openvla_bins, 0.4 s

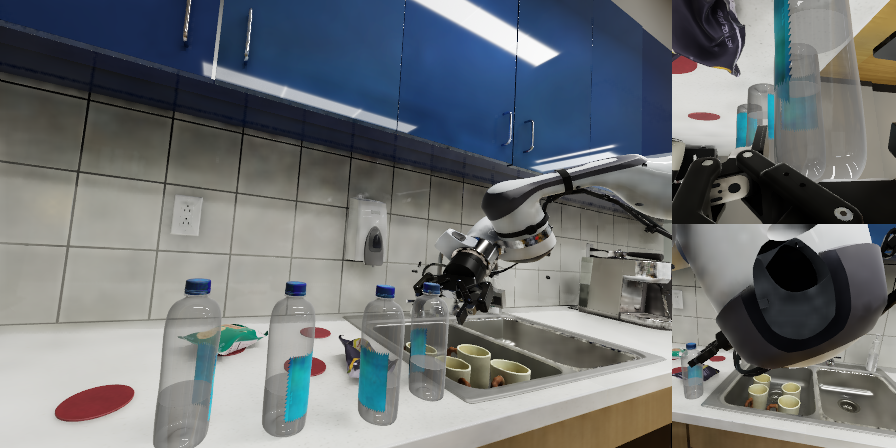R 191 175 521, -67 49 -56, 64 0 -77, 87. Camera 271, 8 -99 6

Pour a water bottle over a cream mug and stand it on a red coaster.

121 132 123 127 128 128 253
